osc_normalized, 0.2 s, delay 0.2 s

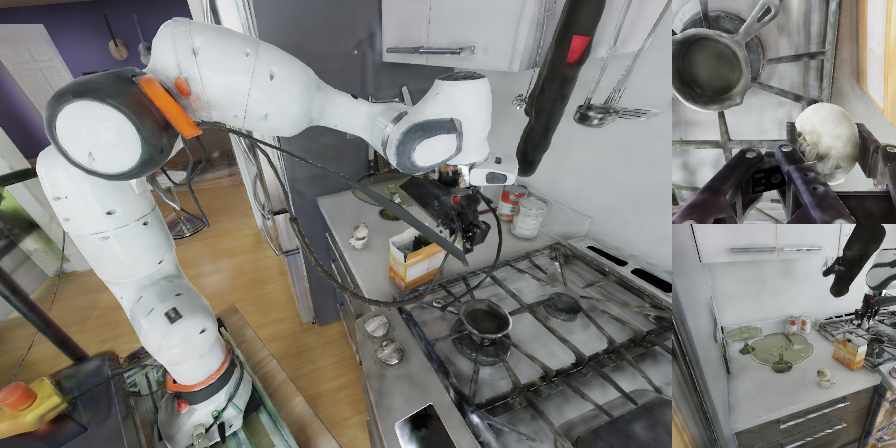R 546 -274 183, 15 -8 -99, 43 90 -1, 41. Camera 50 -480 589, 50 66 -56, 75 -65 -10

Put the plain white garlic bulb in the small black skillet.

[-0.091, -0.159, -0.116, 0.002, 0.000, -0.018, 0.97]
